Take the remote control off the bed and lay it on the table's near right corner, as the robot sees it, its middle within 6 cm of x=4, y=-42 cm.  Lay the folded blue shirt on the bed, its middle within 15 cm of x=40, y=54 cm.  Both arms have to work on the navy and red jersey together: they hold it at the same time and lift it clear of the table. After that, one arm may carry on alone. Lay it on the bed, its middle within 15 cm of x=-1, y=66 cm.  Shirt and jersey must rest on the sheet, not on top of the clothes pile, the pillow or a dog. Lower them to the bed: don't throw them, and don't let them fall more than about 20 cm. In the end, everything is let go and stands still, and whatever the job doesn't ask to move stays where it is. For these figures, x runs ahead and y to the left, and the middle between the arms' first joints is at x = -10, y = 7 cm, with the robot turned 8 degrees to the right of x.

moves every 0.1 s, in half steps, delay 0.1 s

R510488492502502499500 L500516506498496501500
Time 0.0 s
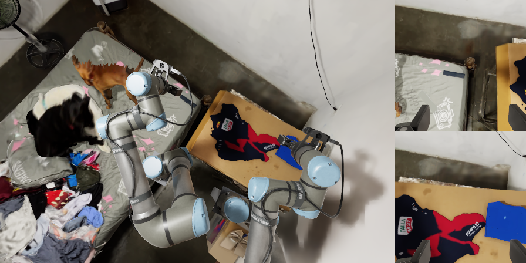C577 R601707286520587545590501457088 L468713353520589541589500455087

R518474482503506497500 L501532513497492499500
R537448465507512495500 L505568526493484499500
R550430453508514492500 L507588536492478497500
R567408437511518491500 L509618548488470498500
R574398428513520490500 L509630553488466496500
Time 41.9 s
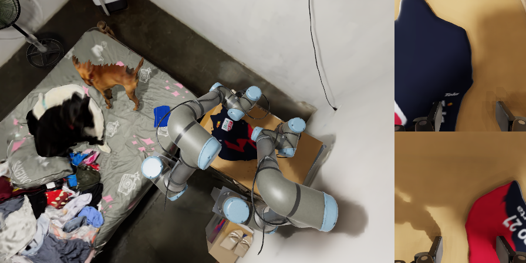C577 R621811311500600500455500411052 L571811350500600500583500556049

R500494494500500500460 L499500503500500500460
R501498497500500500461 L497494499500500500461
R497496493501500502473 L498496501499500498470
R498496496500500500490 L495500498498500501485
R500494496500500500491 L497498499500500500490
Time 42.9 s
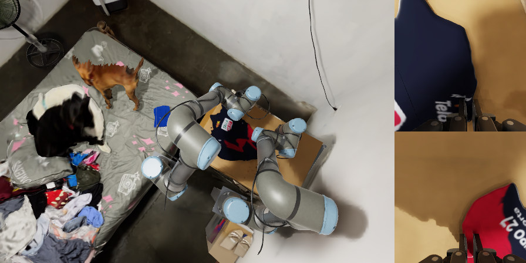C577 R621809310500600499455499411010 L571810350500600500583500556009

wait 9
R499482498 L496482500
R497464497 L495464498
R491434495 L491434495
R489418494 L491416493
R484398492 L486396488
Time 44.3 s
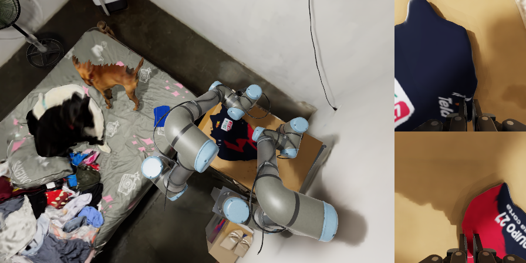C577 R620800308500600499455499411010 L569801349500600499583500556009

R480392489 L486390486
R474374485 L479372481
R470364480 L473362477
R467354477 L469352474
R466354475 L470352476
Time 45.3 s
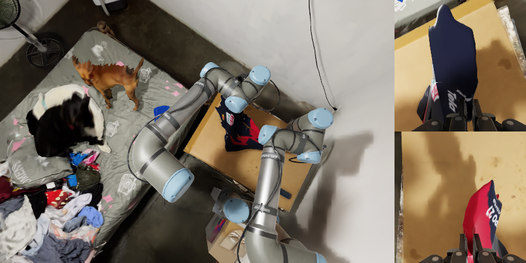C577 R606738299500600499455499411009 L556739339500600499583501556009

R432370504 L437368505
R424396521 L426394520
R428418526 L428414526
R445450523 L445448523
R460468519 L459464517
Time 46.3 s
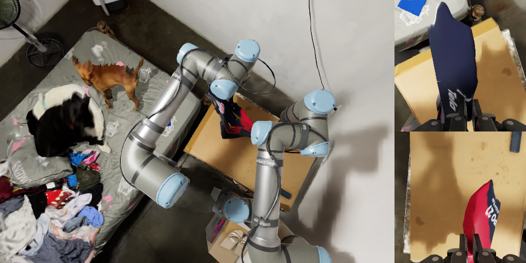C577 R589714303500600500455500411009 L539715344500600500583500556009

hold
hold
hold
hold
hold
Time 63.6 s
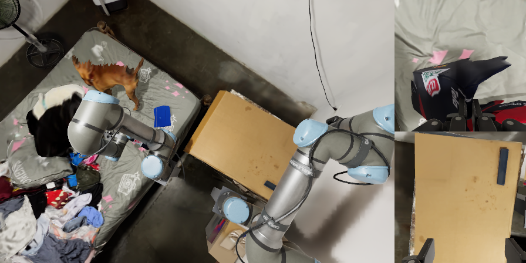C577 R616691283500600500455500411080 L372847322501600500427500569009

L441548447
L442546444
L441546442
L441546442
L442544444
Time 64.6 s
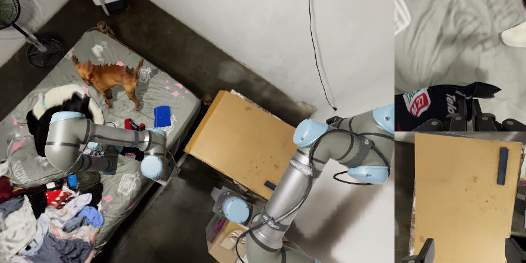C577 R616691283500600500455500411080 L346867297501600500427500569009

L450542447
L452542453
L456542458
L457542459
L463544463
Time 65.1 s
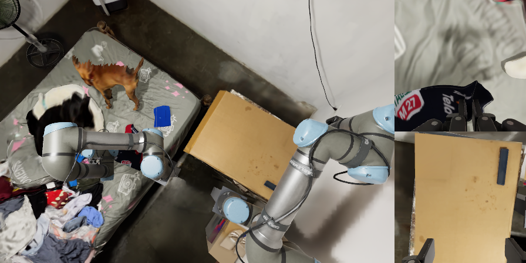C577 R616691283500600500455500411080 L335877285500600500427500569009

L465544467
L473546472
L475546476
L482542482
L483536485
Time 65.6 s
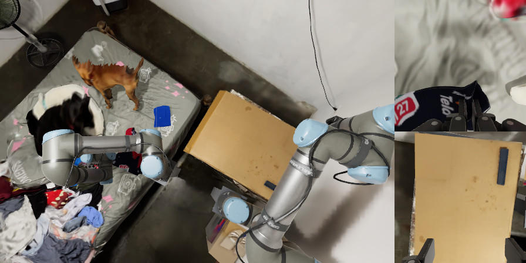C577 R616691283500600500455500411080 L328887279501600500427500569009

L492520490498500501539
L496508495498500501539
L500500500500500500539
L501500502500500500529
L501500502500500500517
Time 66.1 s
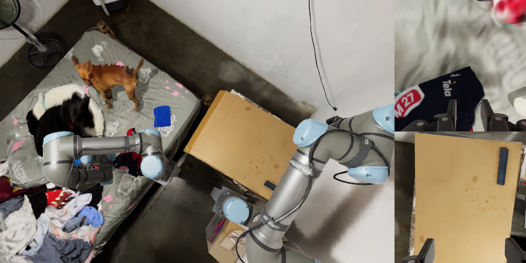C577 R616691283500600500455500411080 L327891277500600500427500569037

L500500500500500500505
hold
hold
hold
hold
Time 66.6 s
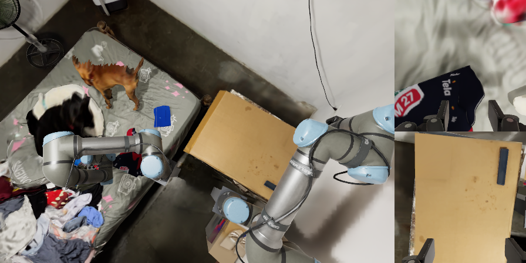C577 R616691283500600500455500411080 L327891277500600500427500569048

L499484498
L499470498
L498436494501500502506
L496416495501500502506
L502386499501500502512
L507374506500500500507
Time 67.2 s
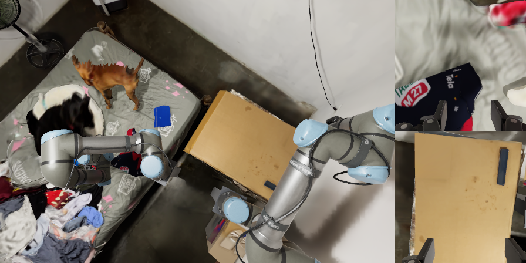C577 R616691283500600500455500411080 L327879277500600500427500569054

L521364515498508501510
L528366525498516501500
L541372537500522500508
L548376543501522502500
L555380549501522502508
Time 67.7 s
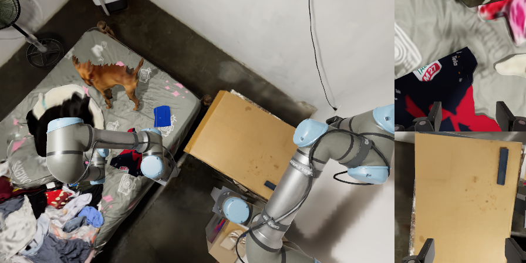C577 R616691283500600500455500411080 L335847283501600500436500576068

L556382550501524502500
L556386550500524500507
L556388550500522500500
L549402545500518500505
L540416538501516502500
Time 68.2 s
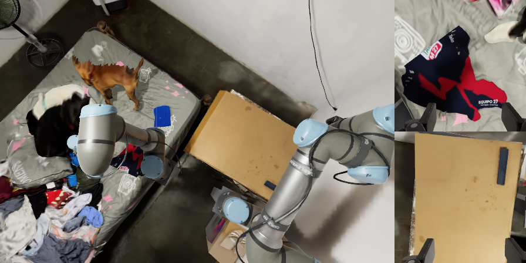C577 R616691283500600500455500411080 L348821294501600500450500586075

L528442525501512502500
L521458519500508500500
L510480509
L502490506
hold
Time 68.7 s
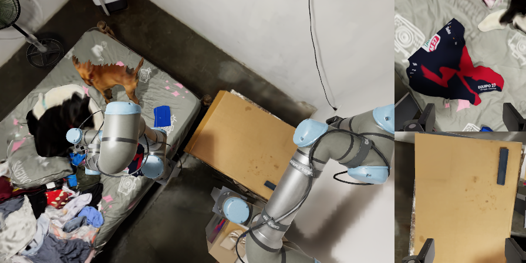C577 R616691283500600500455500411080 L352813298501600500455500589077

hold
hold
hold
hold
hold
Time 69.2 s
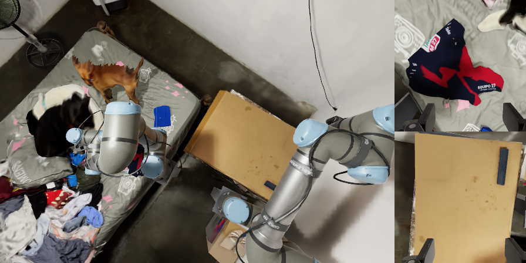C577 R616691283500600500455500411080 L352813298501600500455500589077

hold
hold
hold
hold
hold
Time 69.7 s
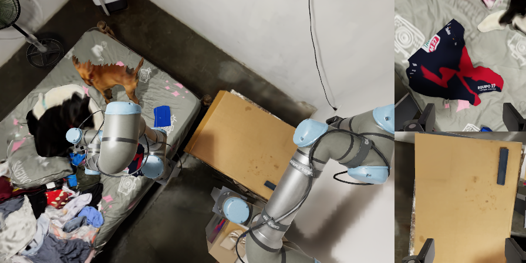C577 R616691283500600500455500411080 L352813298501600500455500589077

hold
hold
hold
hold
hold
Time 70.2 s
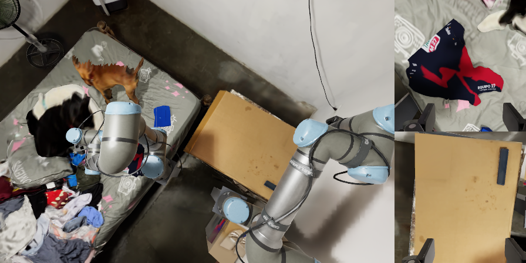C577 R616691283500600500455500411080 L352813298501600500455500589077

done
